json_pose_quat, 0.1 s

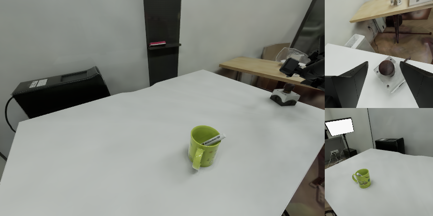R 438 -460 131, 49 -64 -60, -87 -38 -31, 59. Camera 286 378 381, 69 -45 -56, -55 -83 -2
{"arm": {"position": [0.438, -0.460, 0.131], "rotation": [0.116, 0.708, -0.545, 0.433], "gripper": 0.059}}

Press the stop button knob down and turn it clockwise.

{"arm": {"position": [0.439, -0.461, 0.127], "rotation": [0.106, 0.695, -0.561, 0.437], "gripper": 0.060}}
